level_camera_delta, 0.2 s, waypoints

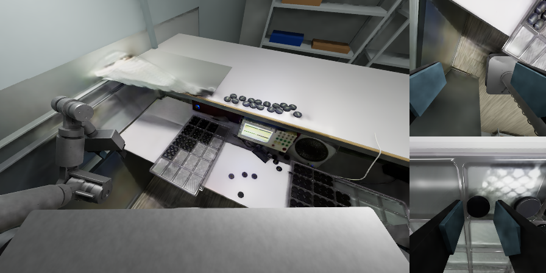R 759 711 5, 0 100 -1, -90 0 44, 37. L -412 549 324, 1 100 -1, 100 -1 2, 82. Base. Camera 752, 0 79 62, 100 0 0

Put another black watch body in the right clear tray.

R499490503500500500505 L500500500 B500500500
